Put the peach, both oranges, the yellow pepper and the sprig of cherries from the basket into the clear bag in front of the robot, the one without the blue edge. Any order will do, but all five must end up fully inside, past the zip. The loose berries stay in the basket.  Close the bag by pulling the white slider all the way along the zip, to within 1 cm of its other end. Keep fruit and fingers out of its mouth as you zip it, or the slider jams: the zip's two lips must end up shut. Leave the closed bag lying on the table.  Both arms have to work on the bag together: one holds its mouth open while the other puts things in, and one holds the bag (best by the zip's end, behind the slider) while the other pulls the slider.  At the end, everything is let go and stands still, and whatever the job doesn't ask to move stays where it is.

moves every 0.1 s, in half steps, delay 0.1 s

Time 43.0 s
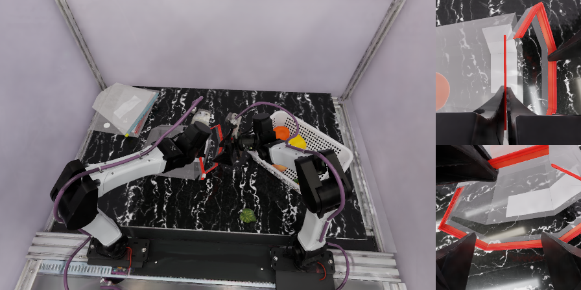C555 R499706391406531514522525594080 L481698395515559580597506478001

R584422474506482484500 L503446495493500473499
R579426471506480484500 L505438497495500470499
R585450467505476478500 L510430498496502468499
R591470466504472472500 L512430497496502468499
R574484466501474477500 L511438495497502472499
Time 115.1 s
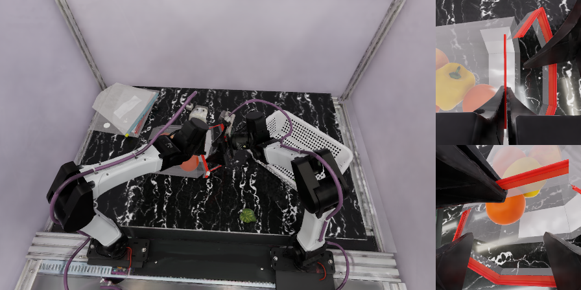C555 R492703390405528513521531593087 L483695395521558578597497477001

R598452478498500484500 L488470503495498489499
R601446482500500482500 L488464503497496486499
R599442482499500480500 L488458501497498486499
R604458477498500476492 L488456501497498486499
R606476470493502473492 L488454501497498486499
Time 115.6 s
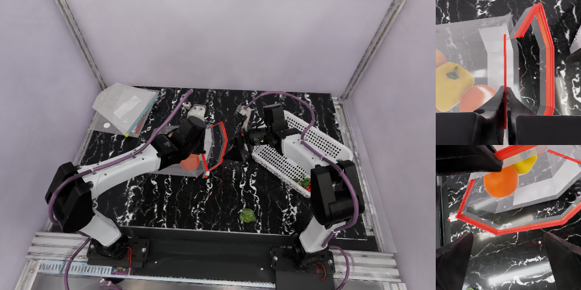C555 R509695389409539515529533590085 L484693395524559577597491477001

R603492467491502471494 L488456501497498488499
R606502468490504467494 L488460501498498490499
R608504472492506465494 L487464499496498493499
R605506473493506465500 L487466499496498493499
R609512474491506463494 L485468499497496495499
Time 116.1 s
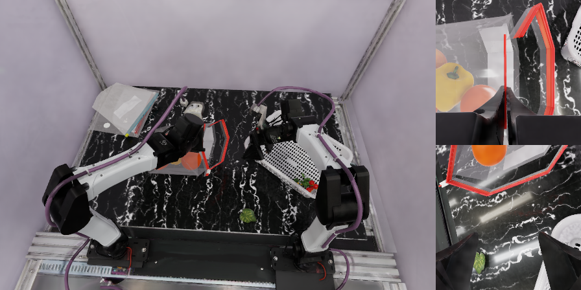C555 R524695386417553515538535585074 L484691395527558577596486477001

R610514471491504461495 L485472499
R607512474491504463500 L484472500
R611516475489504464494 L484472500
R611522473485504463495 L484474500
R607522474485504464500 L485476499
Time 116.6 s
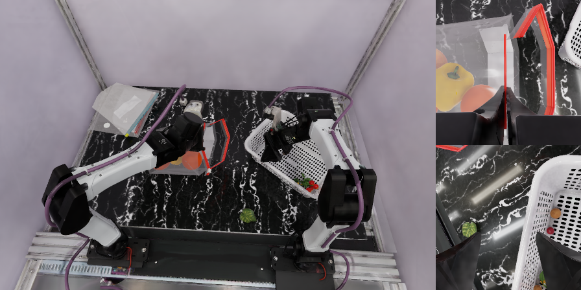C555 R541697384430570516551532580066 L484690395527558577596485477001

R608520472485504463494 L489488498
R610516469485504463494 L495498497
R606514472485504464500 L498508499
R608518472485504464500 L498508499
R608524470484502467500 L498508500
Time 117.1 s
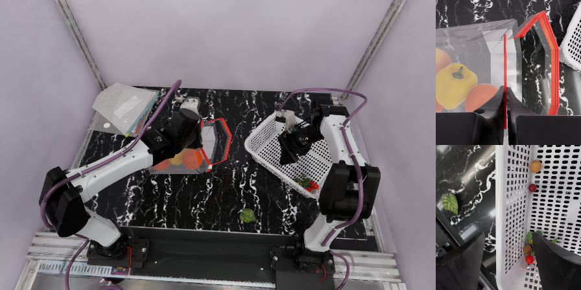C555 R559701382447584514562527573058 L483686395527558577596483478001

R604526471484502469500 L498506500
R594530473488500474500 L498506500
R582530474491498480500 L498506500
R568530475492496483500 L498506500
R558532476493494487500 L500506500
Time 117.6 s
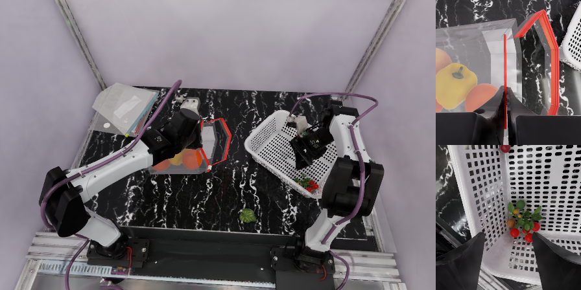C555 R574707380461592511570522568058 L482687395527558577596483478001

R548534476491494490500 L500504500
R538528478494494493500 L500504500
R534522479495494495500 L498506500
R532520480495494495500 L498504500
R530520480495494497500 L500504500
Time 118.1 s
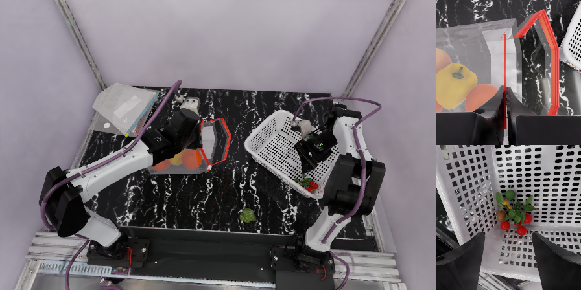C555 R580711379466594509572519567058 L482687395527558577596483478001

R530522478495494497500 L500504500
R529524476493494498500 L500504500
R527520477495494497500 L499504502
R522516480495494497500 L499504502
R518512479496494499500 L500504500
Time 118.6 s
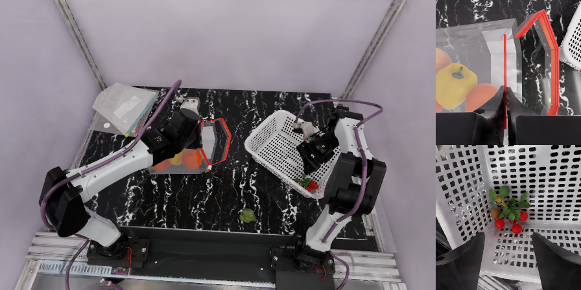C555 R582713379468594509572518567058 L482687395527558577596483478001

R516508480496494499500 L500504500
R514508480496494499500 L500504500
R513508478494494499500 L499504502
R512506481494496501500 L498504500
R507502486 L500504500
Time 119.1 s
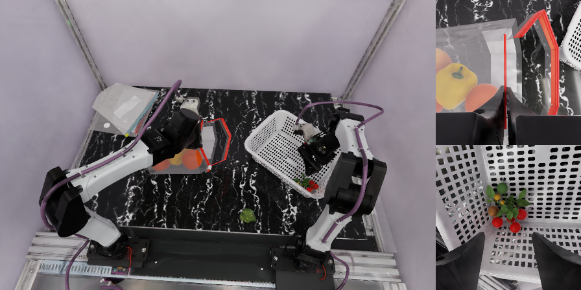C555 R584714378469595508571518568058 L482687395527558577596483478001

R501502487 L500504500
R496500491
R496500493
R497500495
hold
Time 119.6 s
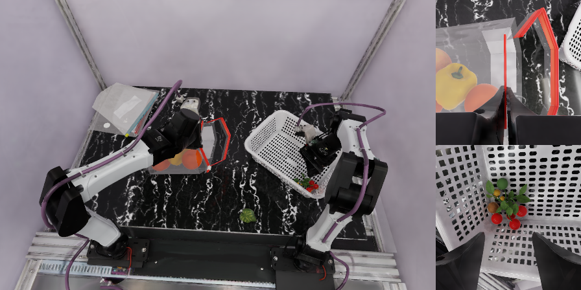C555 R585714377468595506570519569058 L483687395527558577596483479001

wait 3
R497506503497502495500
R495512503492502492500
R489526505481502482500
R483538508473502474500
R481550509472502470500
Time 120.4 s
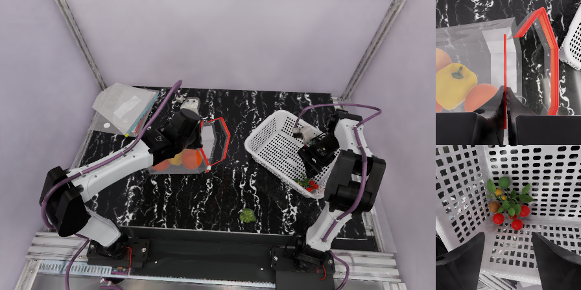C555 R583719376472596497570522568058 L482687395527558577596484479001

R488550511476504471500
R499530515488508476500
R507528519500508482500
R505526519507506486500
R502530518508504490500
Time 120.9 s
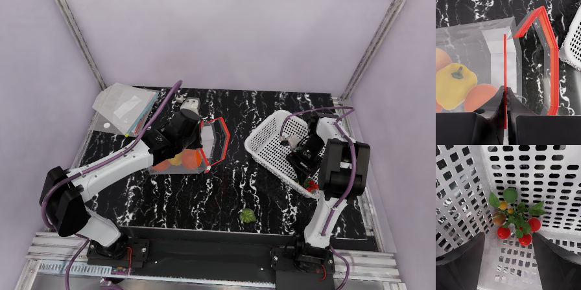C555 R581727375483597485573523564058 L482687395527558577596484479001

R497530511504504493500
R497526513505502495500
R497524513505502495500
R497522511505502497500
R497522511505502497500
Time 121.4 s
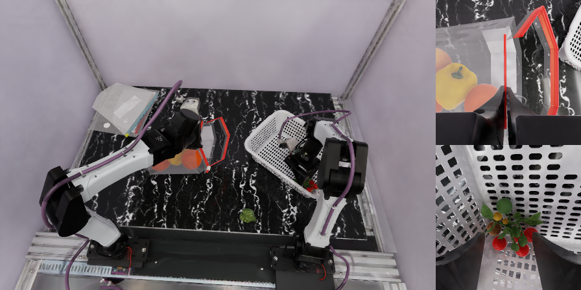C555 R580731375484597485573522564058 L482687395527558577596484479001

R497518511505502497500
R497516511505502497500
R495516512505502497500
R496514509505502497500
R496510509
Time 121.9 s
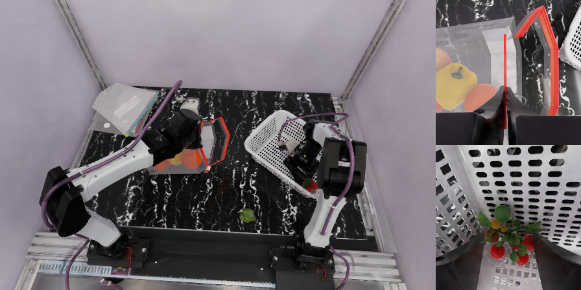C555 R580735374484598485574522564058 L482687395527558577596484479001

R497506511
R497502513
R497502511
R498502509
R499500506
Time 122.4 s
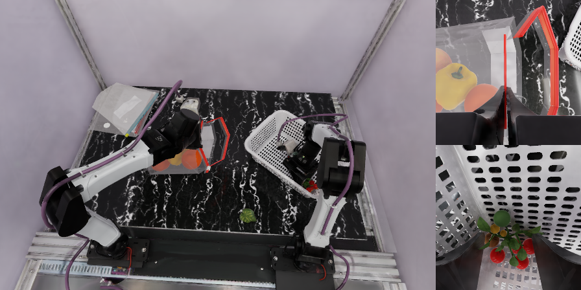C555 R579735375484598487574521564058 L482687395527558577596484479001

hold
hold
R500500500498500499460
R500500500498498499460
R500500500498498499460
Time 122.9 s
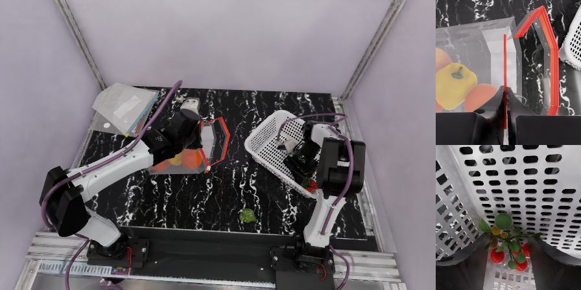C555 R580735376486598487575519564045 L482687395527558577596484479001

R500500500498498500460
R500500500498498500460
R500500500498498500460
R501490504
R499478506
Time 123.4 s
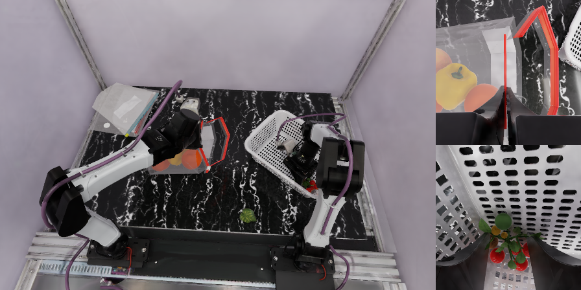C555 R580736376486598486574520564045 L482687395527558577596484479001

R499454513
R500432518
R500430516
R499438506
R499460494
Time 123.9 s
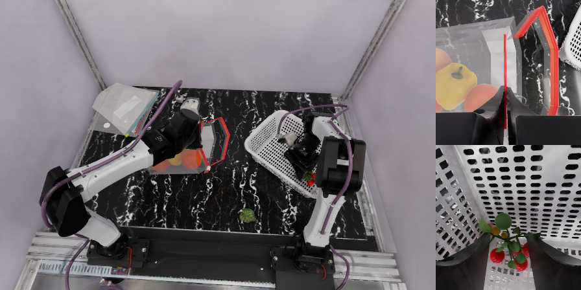C555 R580728380486598487574519564045 L482687395527558577596484479001

R497472488
R498480492
R500482498
R500484500
R499484502
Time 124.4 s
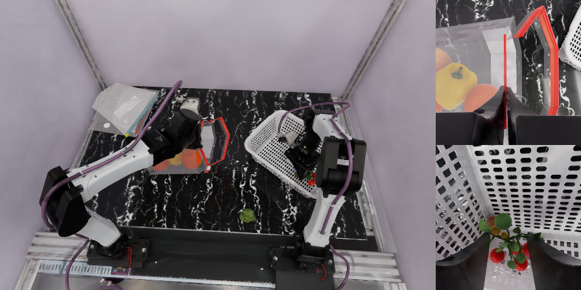C555 R580726378486598484574521564045 L482687395527558577596484479001

R499486502
R499486504
R501488504
R501488504
R500492502
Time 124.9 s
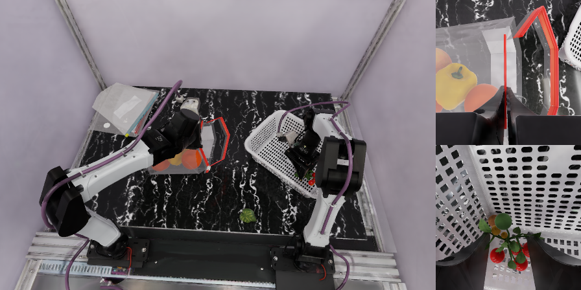C555 R579725379486598484574521564045 L482687395527558577596484479001

R500494502
hold
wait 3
R496490501503500505490 L498498500
R492476502506498509490 L497498503
R480448503512494518490
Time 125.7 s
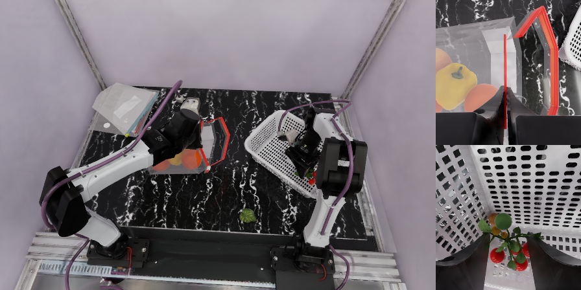C555 R579724379486598486574520564045 L482687395527558577596484479001

R472422505519492526490
R472426505517492527490
R466422504518490531490
R461426501516490533490
R461432499514490534490
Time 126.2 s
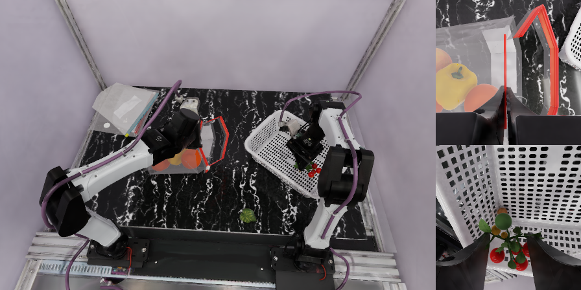C555 R575709381475597497568520571045 L482687395526558577596484479001

R447430502517490535490
R436432507519488537490
R432440508517490537490
R421446513517488537490
R410452518519488537490
